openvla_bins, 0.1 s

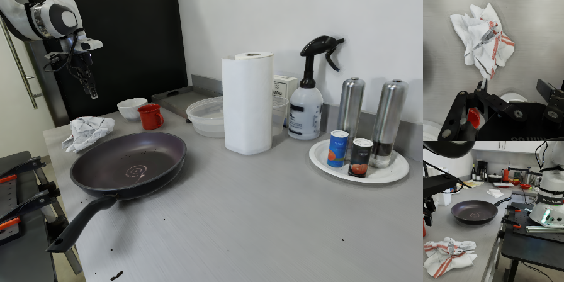R -462 -173 970, 10 89 46, -60 -31 74, 88. Camera 384, -8 -89 -44

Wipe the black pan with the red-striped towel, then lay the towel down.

128 123 125 128 128 128 255
